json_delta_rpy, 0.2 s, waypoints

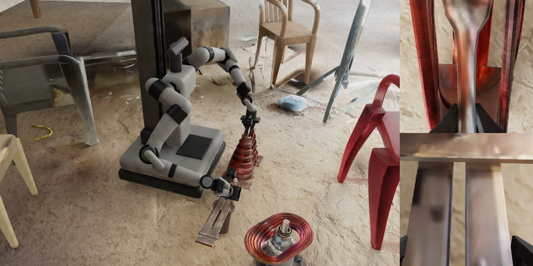R 389 -214 129, 1 64 -77, 100 0 1, 72. L 396 126 276, 2 -26 -96, -100 -2 -2, 13. Base. Camera 673 -1472 1372, -27 78 -56, 94 33 0

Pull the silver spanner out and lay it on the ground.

{"right": {"rotation": {"roll": 0.0, "pitch": 0.0, "yaw": -0.1}, "grip": 0.35}, "left": {"position": {"x": -2.5, "y": 5.3, "z": 4.7}, "rotation": {"roll": 1.0, "pitch": 0.8, "yaw": 0.0}, "grip": 0.00}}
